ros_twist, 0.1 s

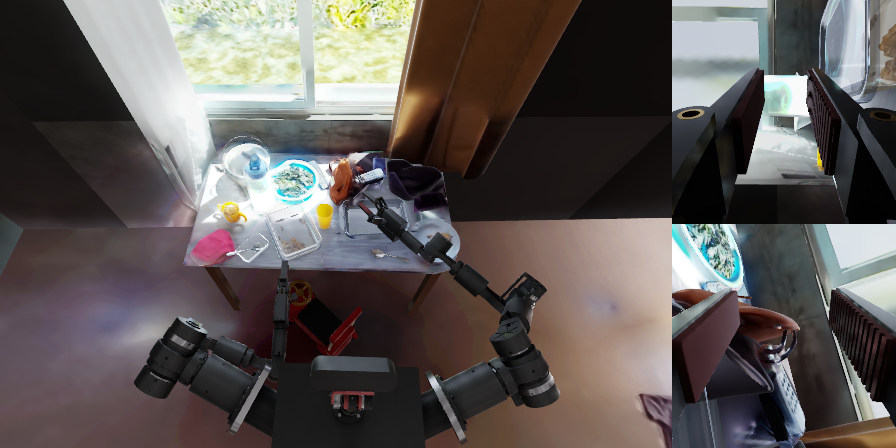R 728 -73 184, 77 63 -11, 31 -22 93, 54. L 422 224 165, 100 3 0, 0 0 -100, 26. Camera -144 41 1381, 53 0 -85, 2 -100 2

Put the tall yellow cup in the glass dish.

right_twist: {linear: {x: 0.209, y: -0.022, z: -0.010}, angular: {x: 0.63, y: 0.97, z: -0.71}}
right_gripper: {position: 0.056}
left_twist: {linear: {x: 0.000, y: 0.000, z: 0.000}, angular: {x: 0.00, y: 0.00, z: 0.00}}
left_gripper: {position: 0.028}
